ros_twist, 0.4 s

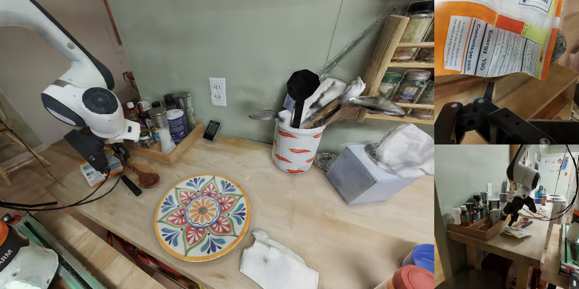R 376 163 57, 19 63 -75, 6 75 65, 88. Camera 110 -494 448, 68 44 -59, 49 -87 -8

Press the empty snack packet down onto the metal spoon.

twist: {linear: {x: -0.024, y: -0.113, z: 0.146}, angular: {x: 0.00, y: 0.00, z: 0.01}}
gripper: {position: 0.088}
